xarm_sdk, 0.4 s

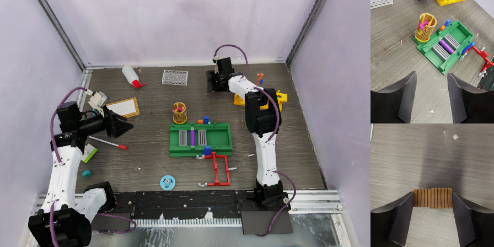R 551 -152 43, 63 22 -74, 16 -97 -16, 58. L 250 208 236, 56 -77 -29, -71 -63 32, 48. Camera -171 -29 950, 50 2 -87, -1 -100 -3
right.set_servo_cartesian([551.5, -151.6, 42.8, -168.2, -40.5, 1.6])
right.set_gripper_position(562)
left.set_servo_cartesian([250.5, 208.4, 236.5, 132.6, -64.4, -3.8])
left.set_gripper_position(463)

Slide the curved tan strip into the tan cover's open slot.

right.set_servo_cartesian([551.1, -135.3, 95.3, -158.1, -47.4, -6.6])
right.set_gripper_position(428)
left.set_servo_cartesian([253.0, 201.4, 239.3, 127.6, -56.6, 2.0])
left.set_gripper_position(453)
